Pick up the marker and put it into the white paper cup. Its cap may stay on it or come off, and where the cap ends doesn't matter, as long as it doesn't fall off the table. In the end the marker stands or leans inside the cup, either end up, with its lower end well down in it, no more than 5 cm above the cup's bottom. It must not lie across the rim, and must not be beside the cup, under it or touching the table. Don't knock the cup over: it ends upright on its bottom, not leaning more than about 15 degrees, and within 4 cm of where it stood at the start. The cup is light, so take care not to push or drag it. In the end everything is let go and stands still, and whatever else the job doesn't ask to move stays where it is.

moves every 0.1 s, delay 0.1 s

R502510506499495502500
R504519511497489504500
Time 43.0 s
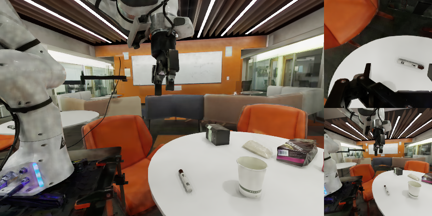C511 R496514366495597475464522590089e385412369

R507531518495483506500
R510539521494478507500
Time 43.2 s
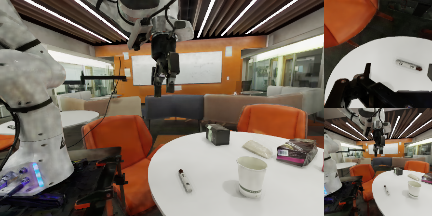C511 R496517367495596474459522589089e387412370

R510533517495482506500
R510534517495481507500
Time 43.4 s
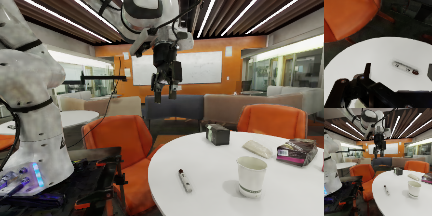C511 R497522371494595471450523584089e391412370

R512535517494479507500
R511527513495482505500
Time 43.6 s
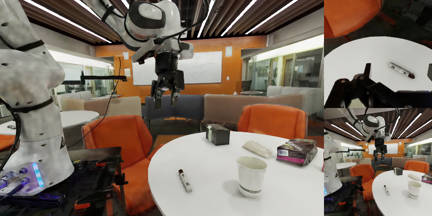C511 R497528373493595468442522579089e396411371

R512530516495481506500
R514532518495479507500
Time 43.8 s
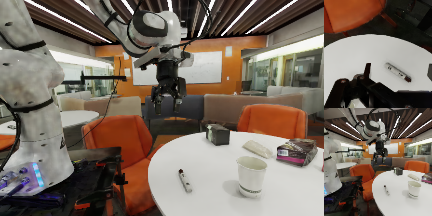C511 R498534376493593465433522571089e402411373

R513526515495482505500
R515529518495481506500
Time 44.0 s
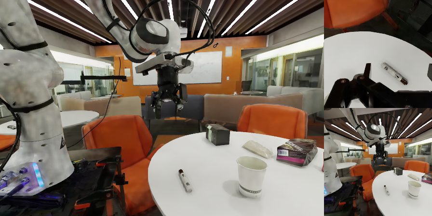C511 R498537378494593463428522566089e405411373

R516532520494479507500
R515526517495482506500
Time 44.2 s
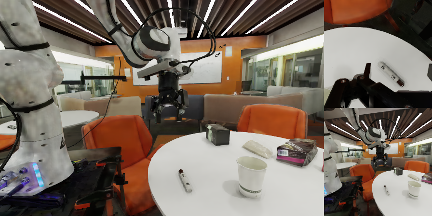C511 R499541381494591460422521559089e410412375

R516531519495481506500
R517534521495479507500
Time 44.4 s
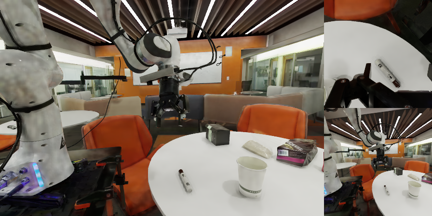C511 R500546383495590457416520551089e415413376

R516527517496483506500
R516531520496481506500
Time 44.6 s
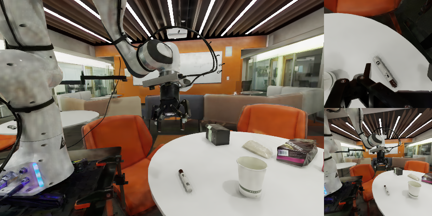C511 R501551386496589455411518542089e420414378

R518534521495479507500
R516528518496482505500
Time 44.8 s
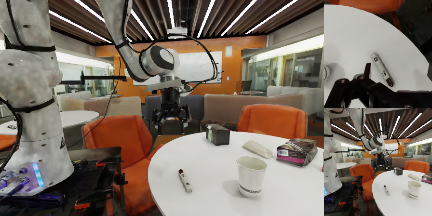C511 R502555388498588452407516534089e425416380

R516532520496482506500
R517535522495480507500
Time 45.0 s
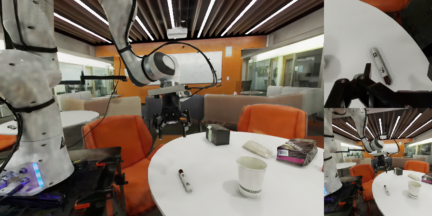C511 R503560391499587450404514525089e430418382

R516528519496483506500
R515530520496483506500
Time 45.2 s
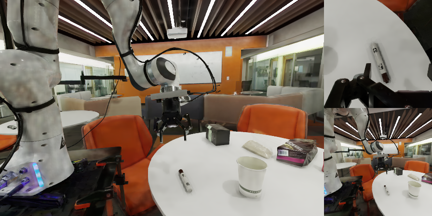C511 R504565394501585448402510514089e436421384

R515528519496483505500
R515526517496484505500
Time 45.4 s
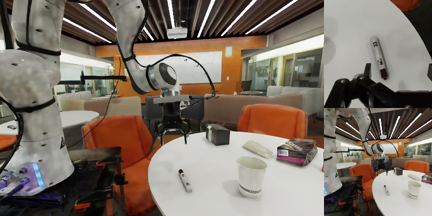C511 R505568396502585447401508509089e439423386

R514521515497486504500
R513518514498488504500
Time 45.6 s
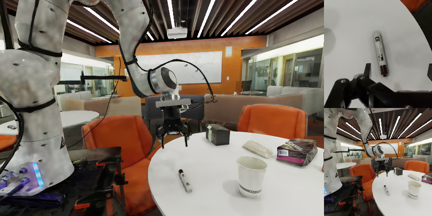C511 R506572398504584445400506501089e442425388

R512515512498490503500
R511512510498491502500
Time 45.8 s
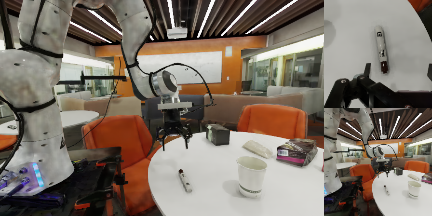C511 R507575399505583445400504496089e445427389

R510510509498492502500
R510509509499493502500
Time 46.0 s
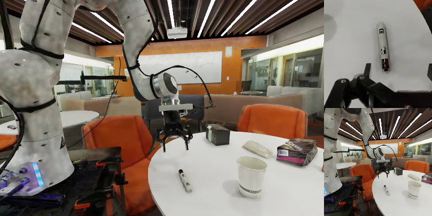C511 R507577401506583444400502492089e447429390

R510509508499493502500
R510508508498493501500
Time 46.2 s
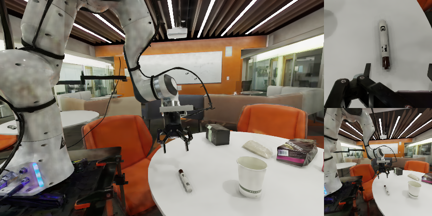C511 R508578401506583444400501490089e447430391

R509507507498494501500
R507505506499495501500
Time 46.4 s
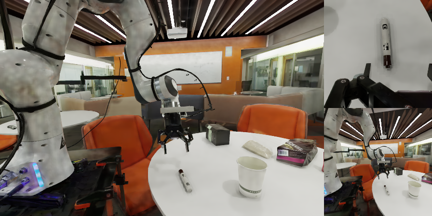C511 R508580402507582444401500487089e449431392

R507502504499496500500
R507500503499497500500
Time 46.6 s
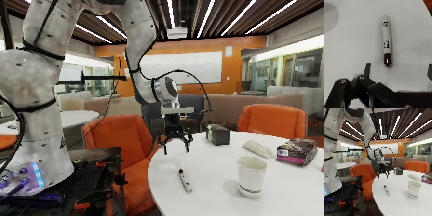C511 R508580403508582444401500486089e449431392

R507499502
R507499503
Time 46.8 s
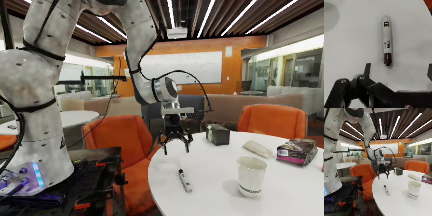C511 R508580403508582444401500486089e449431392

R505499502
R503500501
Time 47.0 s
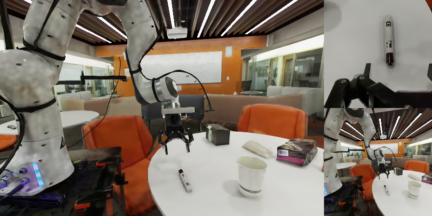C511 R510580403509582444401500485089e450432392

hold
hold
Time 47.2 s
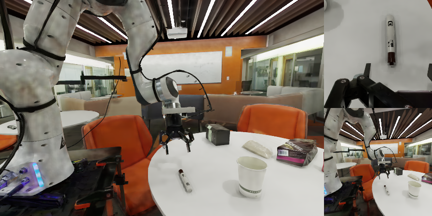C511 R510580403509582444401500484089e450432392

hold
hold
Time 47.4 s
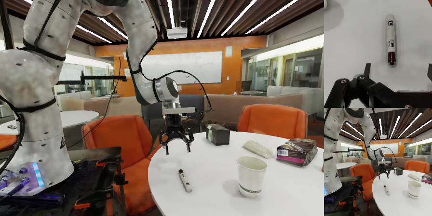C511 R510581403509582444401500484089e450432392

R499498499
hold
R501507493
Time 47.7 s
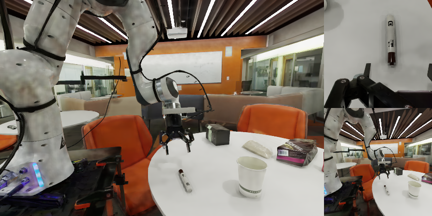C511 R510580403509582443401500484089e450432392

R502516486
R503525480
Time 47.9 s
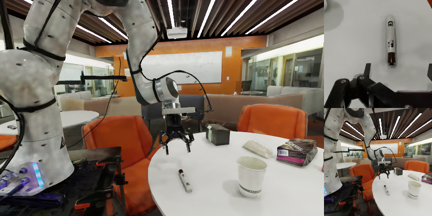C511 R510581403509581443401499483089e451433393

R503530477
R504531479503502499500
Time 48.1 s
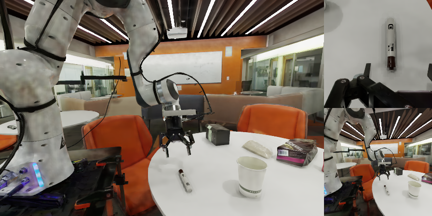C511 R510584399509580441402498482089e452434393

R504526486504503498500
R504522490504503498500
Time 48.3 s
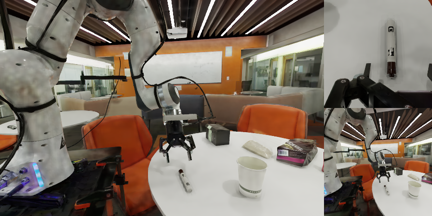C511 R510587396509580441402498482089e454436392

R504518493504503498500
R504517494503502498500
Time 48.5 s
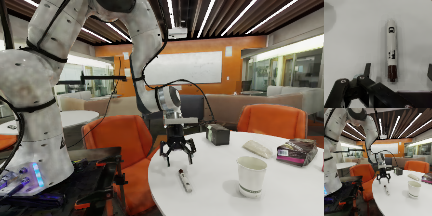C511 R511590395508580441402498483089e455437392

R503516495504502498500
R503514495504502498500
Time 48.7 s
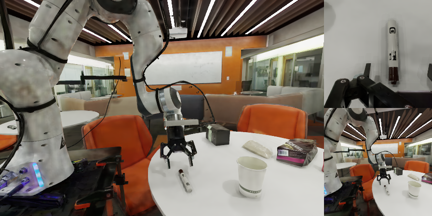C511 R511591394508580441402497483089e456438392

R502514495504502498500
R502513495504503498500
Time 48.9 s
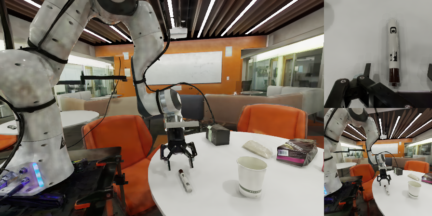C511 R511593393508580441402497482089e457439392

R502513496504503498500
R502511497504503498500
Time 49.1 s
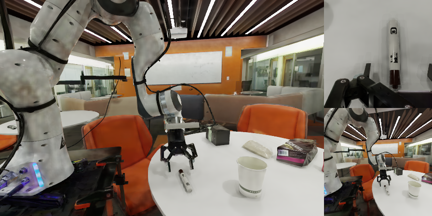C511 R511594392508580441402497483089e458439392

R502510498504502498500
R502508499504502498460
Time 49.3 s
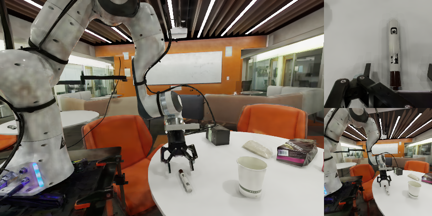C511 R511594392508580441402497483089e458440392

R502507499504502497460
R501506500504502497460
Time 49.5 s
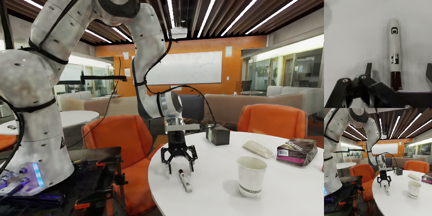C511 R511595391508580441402497483080e459440392

R501506500504502498460
R499504499503502499460
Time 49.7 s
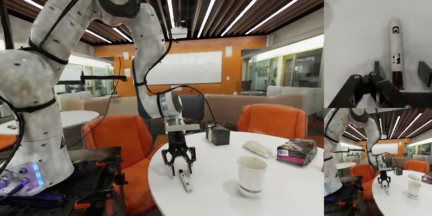C511 R512596392509581442401499483054e459441392

R498503499502502499460
R498501499501501499460
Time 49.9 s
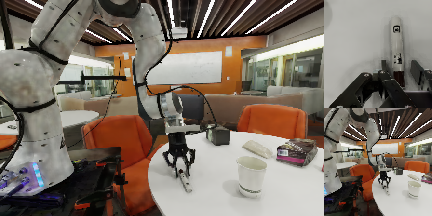C511 R512596392509582443401500484038e459441392

R495499499500501500468
R495499499500500500478
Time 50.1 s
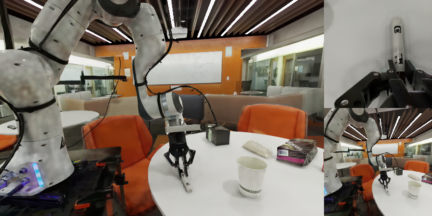C511 R513596392509582443401500484017e459441392

R495500499500500501484
R495500499500500501484
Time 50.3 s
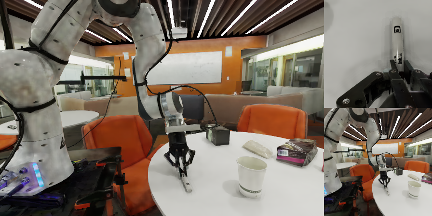C511 R513596392509582443401500485017e459440392

R495500499500500501484
R495500499
R495500499
R495500499
R495500499
R495500499
R495500499
R495500499
R495500499
R495500499
R495500499
R495500499
R495500499
R495488500505501501490
R496477500510502501490
R498459499518503501490
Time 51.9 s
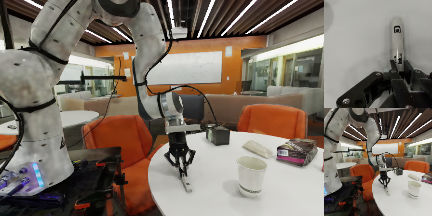C511 R513595392509583445401502485017e458439390

R499442498523504502490
R501429495525503502490
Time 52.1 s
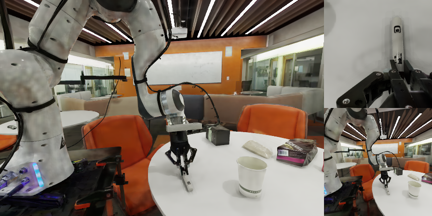C511 R515591392508589455401503488017e455435386

R503423493526503502490
R506425491526502501490
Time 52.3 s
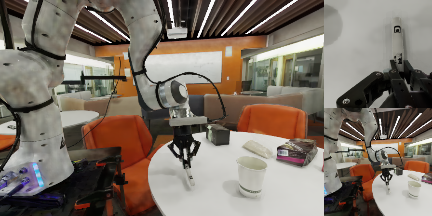C511 R518581391506594467400504492017e449429379

R509429491526501501490
R515437490526501501490
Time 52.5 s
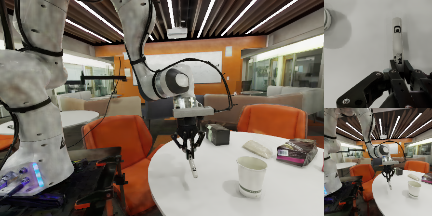C511 R521571390505598480400505496017e442423374

R520443489526501501490
R528451489526501501490
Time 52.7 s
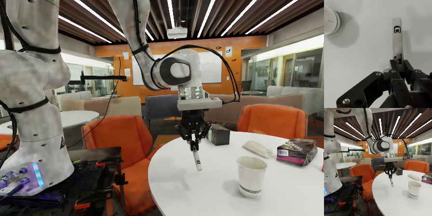C511 R524564388505599490400505498017e438421371

R534456489527500501490
R537464491525499502490
